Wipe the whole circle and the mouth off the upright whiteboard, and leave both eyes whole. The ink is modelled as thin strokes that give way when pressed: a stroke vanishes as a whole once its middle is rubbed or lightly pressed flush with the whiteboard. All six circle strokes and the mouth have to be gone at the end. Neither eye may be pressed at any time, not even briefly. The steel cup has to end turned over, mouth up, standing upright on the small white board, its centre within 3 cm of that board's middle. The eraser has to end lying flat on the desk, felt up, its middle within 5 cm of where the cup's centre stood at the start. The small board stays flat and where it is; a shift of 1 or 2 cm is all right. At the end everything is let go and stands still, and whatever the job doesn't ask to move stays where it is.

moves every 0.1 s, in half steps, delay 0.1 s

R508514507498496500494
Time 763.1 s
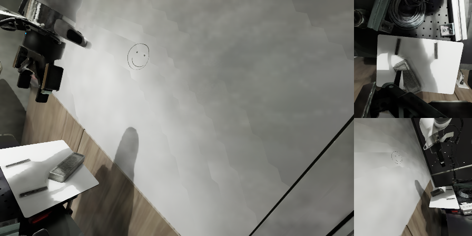C514 R414552347500600493409502542089e363464245

R517528513496490500494
R536560530494480502495
R555586543490470503500
R574616558484462503500
R586638567480456505500
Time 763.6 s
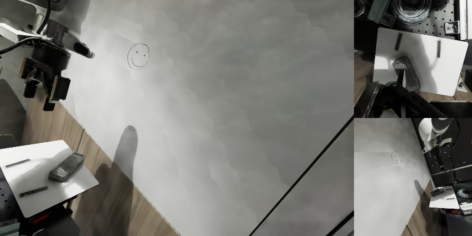C514 R419561351501600492405503531082e370459255

R591646572478454505500
R595646576476454507500
R589630573478460507500
R584614567480464505500
R569586554486472503500
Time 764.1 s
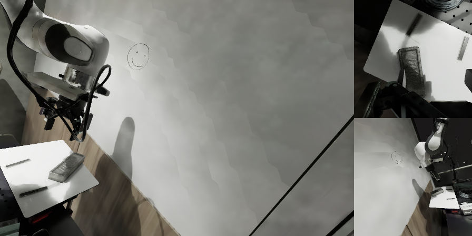C514 R431586362502598481400503505082e387450286

R557562543490478503500
R542532529494486500500
R531512518498490500500
R525500510500494498500
R520494505
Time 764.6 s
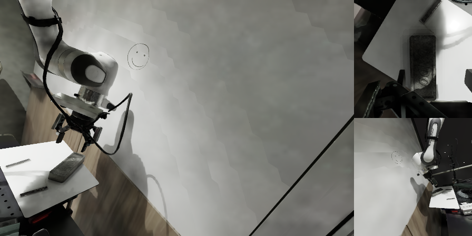C514 R436594367502597476400501497082e395452302

R518494503
R516494501
R514496501
R510498499
R504498500
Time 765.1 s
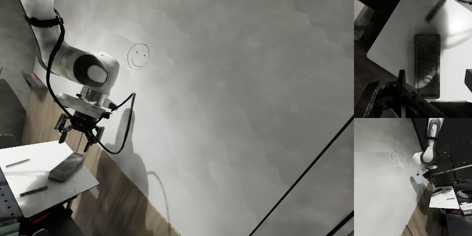C514 R438594368503597476400502496082e396452302

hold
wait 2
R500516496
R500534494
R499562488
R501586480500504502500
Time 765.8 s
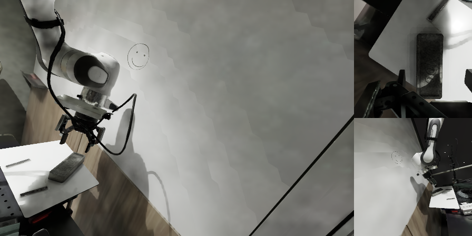C514 R439596368504597477400502494082e397453304

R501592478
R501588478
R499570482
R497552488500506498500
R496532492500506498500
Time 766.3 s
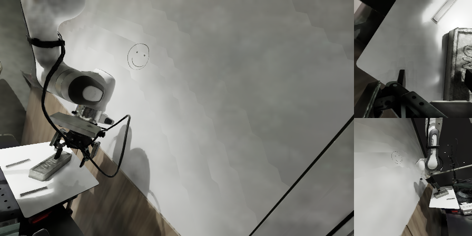C514 R440610364502597477400501494082e402456312

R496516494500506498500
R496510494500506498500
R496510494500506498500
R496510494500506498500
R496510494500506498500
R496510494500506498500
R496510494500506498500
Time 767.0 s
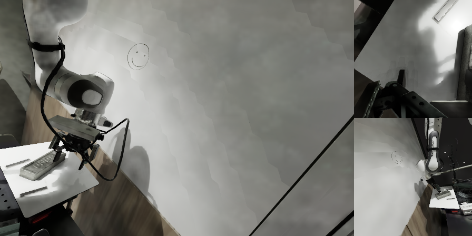C514 R440611364502597477400501494082e403456313

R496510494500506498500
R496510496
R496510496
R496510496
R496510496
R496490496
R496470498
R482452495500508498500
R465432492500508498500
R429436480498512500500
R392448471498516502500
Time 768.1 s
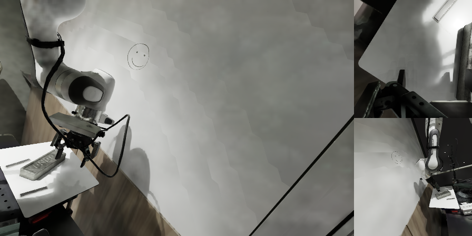C514 R440607365503597477400502496082e401455311

R383478463498516502500
R391502457498514502500
R425526459498512502500
R456542467500510502500
R477542477500508500500
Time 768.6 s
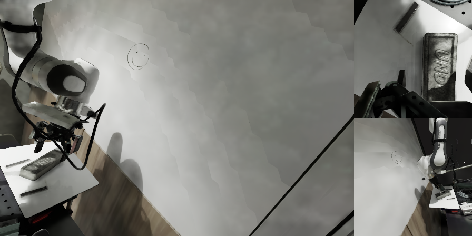C514 R424607360501597476400502501082e396453306

R485540485500506500500
R491528491
R496518494
R498508496
hold
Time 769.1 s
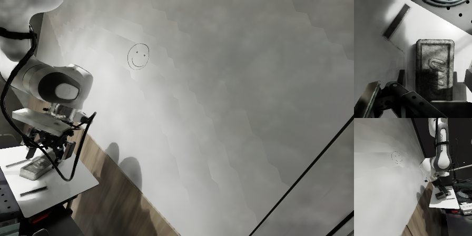C514 R422612358501597476400501502082e398454309

hold
hold
R500500498500504500460
R500500498500502500460
R500500498500502500460
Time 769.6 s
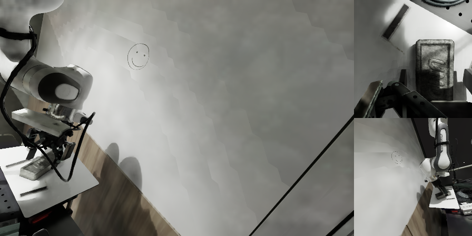C514 R422612358501597476400502504069e398454309

R500500498500502500460
R500500498500500500460
R500500498500500500460
R500500498500500500460
R500500498500500500460
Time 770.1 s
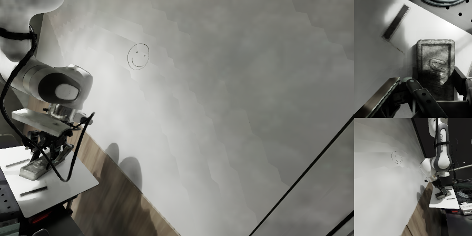C514 R422612358501597476400502504050e397454308

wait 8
R500480500
R502460502
R505420516504502494490
R510384527507502488490
R513350553514506471490
R515330573519510455490
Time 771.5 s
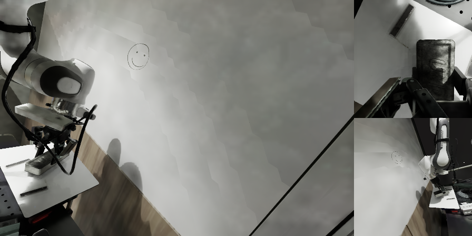C514 R425603361505598480400507506050e393452301

R514320589524512442490
R514318593526514438490
R514322593528510434490
R516324593528506432490
R513336585526498434490
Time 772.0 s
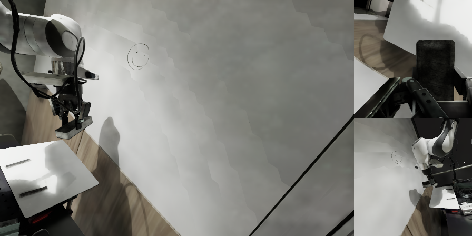C514 R429573379542591498410541516050e380450284

R513346579522492435490
R510360569518486439490
R506370564516482441490
R502376560512476443490
R498378556510474443490
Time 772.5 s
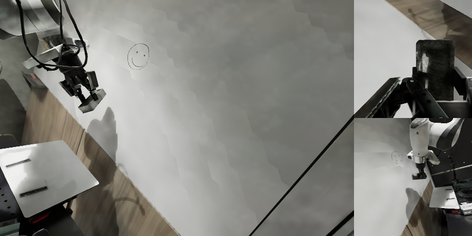C514 R430550393571568516430570514050e372451277

R493378555510468439490
R489378555510464437490
R487378553508460437490
R483380547506458436490
R481382545506456436490
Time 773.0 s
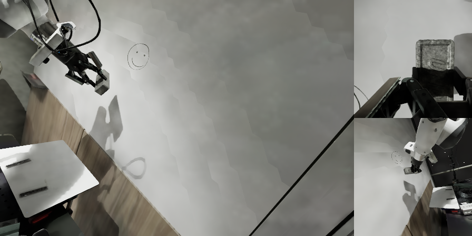C514 R430531403585536539459591504050e366453273

R477384546506454437490
R477396542506456443490
R476404538507460449490
R478422529506470462490
R478436525504478472490
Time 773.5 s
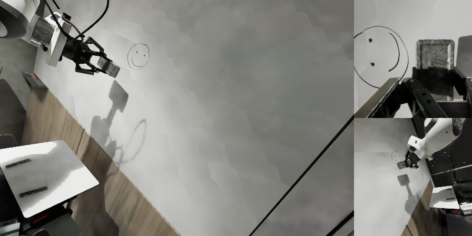C514 R428515411578505562494600500050e362455269

R481454517505486484490
R483464513505492492490
R485472509504496496490
R487474509504496498490
R487474509
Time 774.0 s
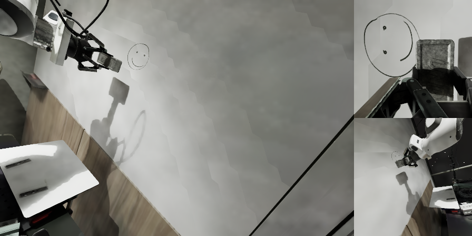C514 R427512412575500566500600499050e360456268

R487474509
R489478509
R491482509
R494490506
R498496506
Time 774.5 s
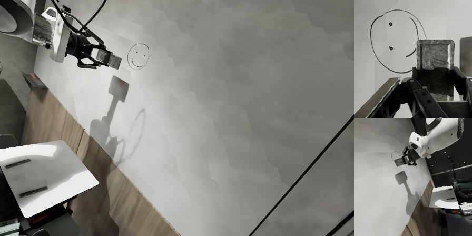C514 R425509412574498567501600501050e359456267

R502500504
R502502504
R502504502
R500504502
R500504502
R500504502
R500504502
R500504502
R500504502
hold
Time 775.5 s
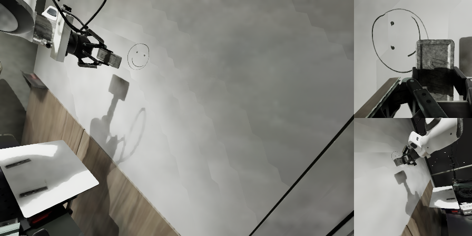C514 R425509413574498567501600501050e359456267

hold
hold
hold
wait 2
R501488512
R502478526
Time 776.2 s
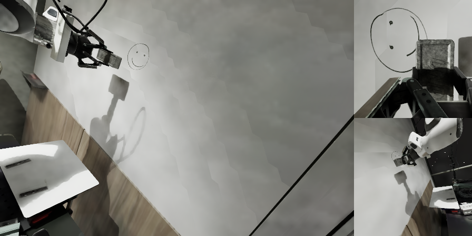C514 R425509413574499567501600501050e360456268

R503462546
R506454560
R508450570
R511450573
R510460567494504498490
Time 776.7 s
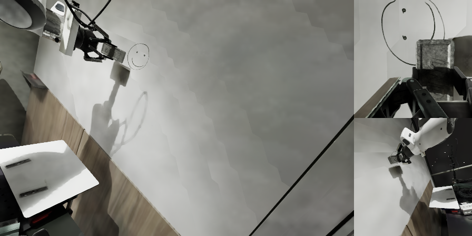C514 R425500422573497568500600504050e362454273

R510470558494504498490
R511484543494504498490
R512494531496504498490
R511500517496504498490
R511500513496504496490
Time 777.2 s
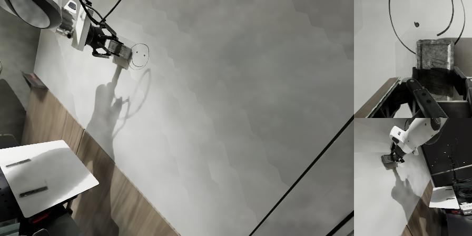C514 R426496430573499568499600503050e367452279

R511498513496504494490
R509496509496504494490
R506496508498504494490
R506496504498504494490
R504496504498504494490
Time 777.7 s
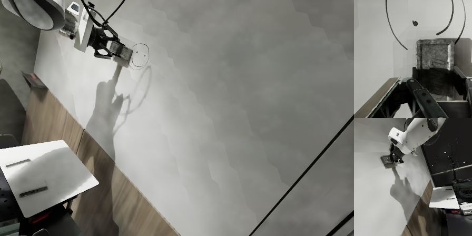C514 R427497432573499568498600503050e368452281

R504496504498502494490
R504496504498502494490
R504496504498502494490
R504496504
R504496504
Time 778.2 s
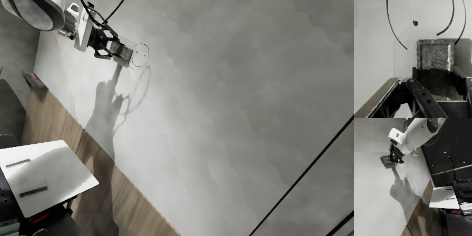C514 R427497432574498567500600502050e368452281

R504494504
R504496504
R504496504
R504496504
R504496504
R504494506504500498490
R506494506510500493490
R506490506504500498490
R506486506498500502490
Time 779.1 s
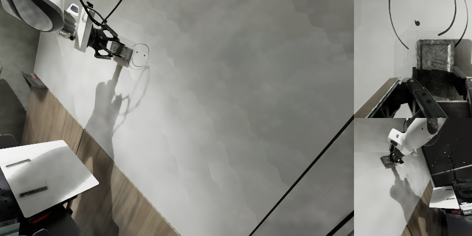C514 R427496432575496567503600502050e368452281

R506480506493498508490
R506474506489498511490
R498470492493498508490
R489466479500498504490
R490432471506498500490
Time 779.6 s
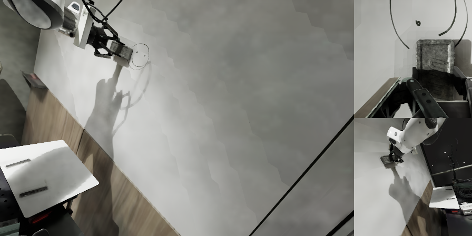C514 R427495432575501566501600498050e367452280

R494406462508498499490
R528408438504496502490
R559420420
R586454404
R596482400
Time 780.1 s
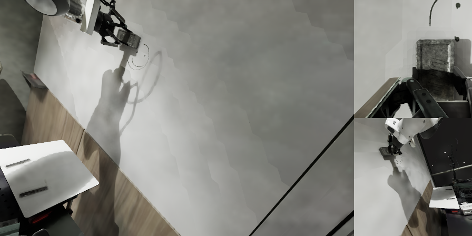C514 R436478425575497566503600501050e365453274

R581506425
R561516452502496506490
R535518480504496508490
R526518494504496508490
R526518494508498505490
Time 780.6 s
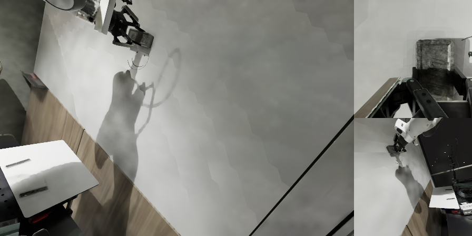C514 R447476419575496567505600500050e365454270

R526520492512498503490
R529518490506500508490
R531518488501502512490
R537518486495502514490
R541516483489502519490
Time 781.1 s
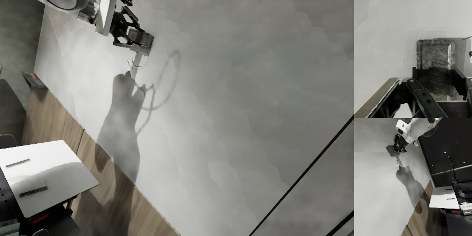C514 R447476419573495568506600501050e365454270

R536518468493502516490
R529518452499504512490
R559516426504504508490
R582512405506502506490
R605530389506500506490
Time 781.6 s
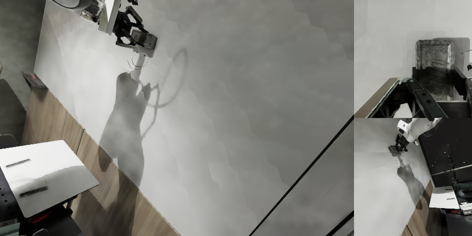C514 R455476413575497566505600499050e367454269

R611552387505496510490
R569598416505494512490
R527636448505492512490
R492630493505492512490
R479606523507492510490
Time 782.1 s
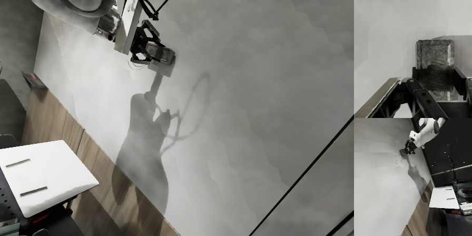C514 R475488398576497565505600498050e371453266

R482568531507492510490
R490542531507494510490
R491526519503494512490
R489524515497494514490
R489528515501494512490
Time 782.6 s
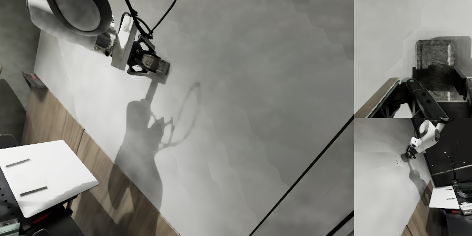C514 R474494401576497565505600499050e375452268

R489532515506494508490
R489538515510494505490e532496502
R489542515516494503490e536496504
R482548503510494505490
R473552490505494510490
R450570499499494512490
